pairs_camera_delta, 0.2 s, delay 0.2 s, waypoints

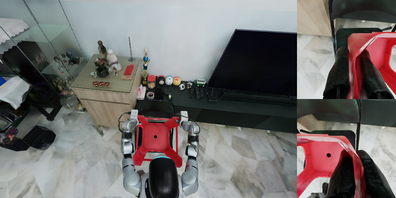R 246 175 984, -6 -4 100, 100 5 6, 6. L -94 166 994, 10 -2 99, 99 2 -10, 6. Camera 1351, 1 -62 -78

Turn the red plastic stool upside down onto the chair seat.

R: position x=+0 y=-8 z=-5 rotation rx=+1.6 ry=+0.2 rz=+0.1 grip=-6 | L: position x=-1 y=-9 z=-6 rotation rx=+2.6 ry=+0.5 rz=-0.2 grip=-6
